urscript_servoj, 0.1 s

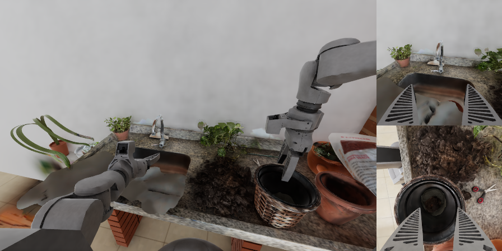R joints 55 -64 -144 -120 41 -60 57, 186 -329 208, 2 -2 -100, 95 -32 3, 80. L joints 108 0 1 -151 0 62 0, 288 214 185, 92 -3 -40, -2 -100 1, 118. Base. Camera -237 23 608, 89 0 -46, 0 -100 1
servoj([0.9615, -1.1216, -2.5067, -2.1027, 0.7123, -1.0433, 1.0007]) # right
rq_move(84) # right
servoj([1.8781, -0.0040, 0.0204, -2.6437, -0.0012, 1.0737, -0.0045]) # left
rq_move(3) # left
set_base([0.000, 0.000, 0.0000])

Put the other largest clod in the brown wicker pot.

servoj([0.8235, -0.9676, -2.3732, -1.8566, 0.8167, -1.0954, 1.0128]) # right
rq_move(82) # right
set_base([0.000, 0.000, 0.0001])
